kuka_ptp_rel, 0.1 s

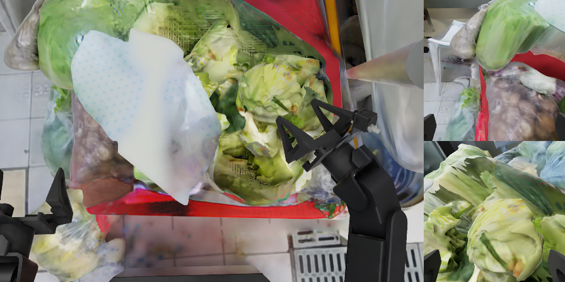R joints -18 18 -5 -75 -47 32 33, 550 -239 289, 82 55 -18, 45 -80 -40, 91. L joints -1 -4 2 112 5 0 -41, 448 225 303, 94 0 -35, 0 -100 1, 99. Camera 376 -71 907, 20 -2 -98, -3 -100 1

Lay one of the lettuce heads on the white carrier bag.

R: PTP_REL {A1 -0.43, A2 -0.02, A3 0.20, A4 1.09, A5 -0.05, A6 0.15, A7 -0.14}
R: GRIP(90.3)
